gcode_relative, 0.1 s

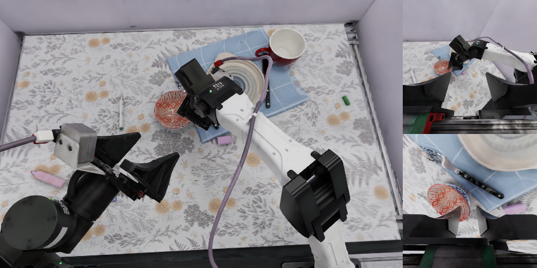R 427 12 51, 36 12 -93, -47 -83 -29, 40. L 273 80 309, 81 -58 -10, -51 -76 40, 93. Camera 146 1 746, 32 -2 -95, -4 -100 0

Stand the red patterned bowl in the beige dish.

T1 G91 G1 X0.0 Y0.0 Z0.0 A0.0 B0.0 C0.0 S39.7
